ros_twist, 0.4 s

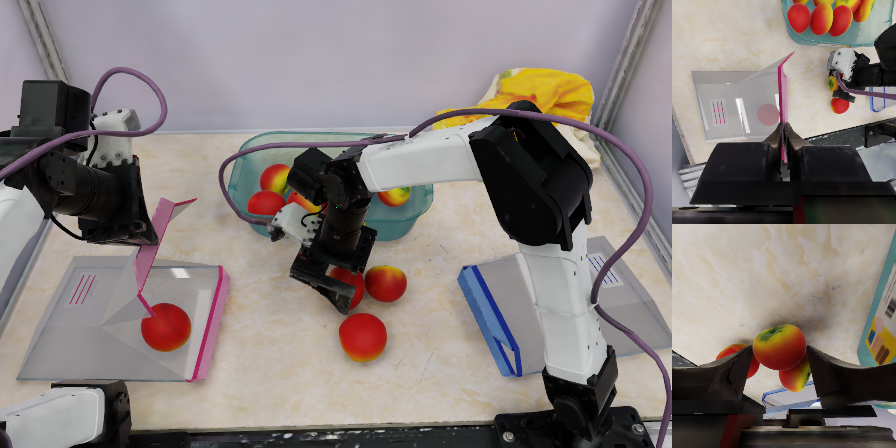R 262 -24 38, 7 18 -98, 93 -36 0, 86. L 209 246 223, 60 -27 -75, -13 -96 24, 4. Camera -332 30 750, 72 -4 -69, -6 -100 0

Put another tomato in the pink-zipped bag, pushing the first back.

right_twist: {linear: {x: 0.000, y: 0.001, z: -0.001}, angular: {x: 0.00, y: 0.00, z: 0.00}}
right_gripper: {position: 0.087}
left_twist: {linear: {x: 0.000, y: 0.000, z: 0.000}, angular: {x: 0.00, y: 0.00, z: 0.00}}
left_gripper: {position: 0.000}
